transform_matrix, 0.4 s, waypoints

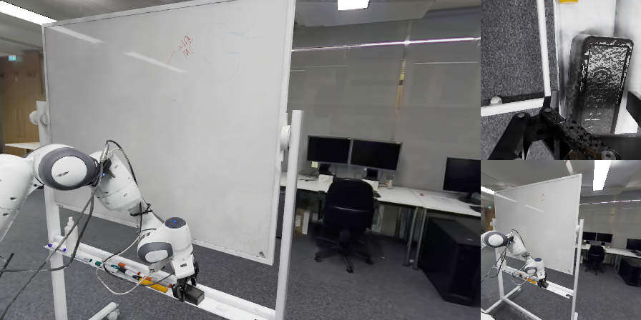R 567 -231 15, 26 0 -97, 97 -4 26, 72. Camera -180 -734 713, 91 38 -17, 39 -92 5
matrix: 0.035 0.965 0.258 0.567 0.999 -0.035 -0.004 -0.231 0.006 0.258 -0.966 0.015; gripper: 0.072

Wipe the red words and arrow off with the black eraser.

matrix: 0.048 0.965 0.256 0.566 0.999 -0.049 -0.003 -0.230 0.010 0.256 -0.967 0.015; gripper: 0.032
